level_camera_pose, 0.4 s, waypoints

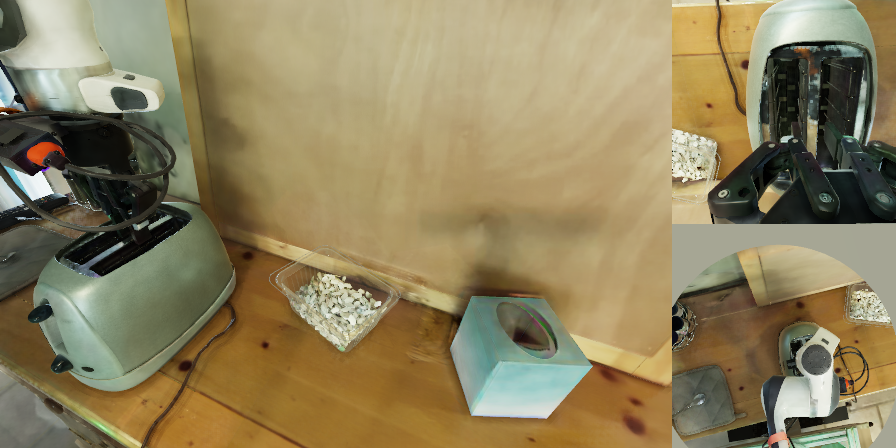R -281 277 366, 1 100 1, -91 1 42, 30. Camera 466, 3 56 82, 100 -5 0
R430569341501600501409501542030

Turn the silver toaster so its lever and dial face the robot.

R428548340500600500410500543062
